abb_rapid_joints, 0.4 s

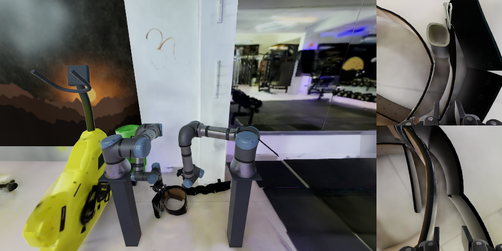R joints -30 -183 -94 16 86 -2, 394 -6 155, 15 11 -98, 87 -48 8, 30. L joints -91 -188 -109 25 86 -189, 328 232 135, -5 -6 -100, -14 99 -5, 22. Camera -740 -78 1212, 94 2 -34, 2 -100 -2
T_ROB_R: MoveAbsJ [-29.9,-182.7,-93.6,15.9,85.8,-2.0], vmax, fine, tool0;
T_ROB_R: g_MoveTo 30.3;
T_ROB_L: MoveAbsJ [-90.9,-187.8,-109.5,24.7,86.4,-188.8], vmax, fine, tool0;
T_ROB_L: g_MoveTo 22.0;

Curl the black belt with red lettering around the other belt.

T_ROB_R: MoveAbsJ [-33.2,-182.3,-94.0,14.5,86.5,-12.6], vmax, fine, tool0;
T_ROB_R: g_MoveTo 30.0;
T_ROB_L: MoveAbsJ [-90.1,-186.5,-108.3,19.9,84.3,-196.9], vmax, fine, tool0;
T_ROB_L: g_MoveTo 21.6;
